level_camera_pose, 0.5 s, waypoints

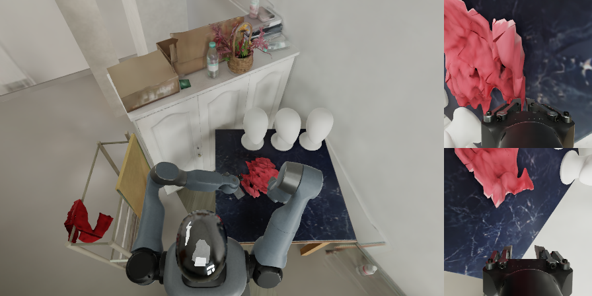R 456 1175 491, 65 72 25, 49 -64 59, 44. L 132 1338 650, 24 84 50, -78 47 -41, 10. Camera 1384, 2 83 55, 100 -2 0
R614794373565572525549436559044 L533834412524584550422547459010

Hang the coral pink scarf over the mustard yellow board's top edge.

R614794373565572525549436559045 L530823411522585548419543460000
